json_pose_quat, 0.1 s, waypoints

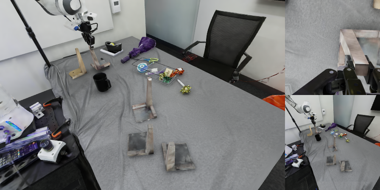R 515 265 205, 0 1 -100, -12 99 1, 19. Camera 263 -713 611, 40 62 -68, 81 -59 -6
{"arm": {"position": [0.515, 0.265, 0.205], "rotation": [0.003, -0.060, 0.998, 0.005], "gripper": 0.019}}

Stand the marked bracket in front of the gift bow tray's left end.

{"arm": {"position": [0.546, 0.178, 0.217], "rotation": [-0.004, -0.051, 0.999, 0.013], "gripper": 0.000}}
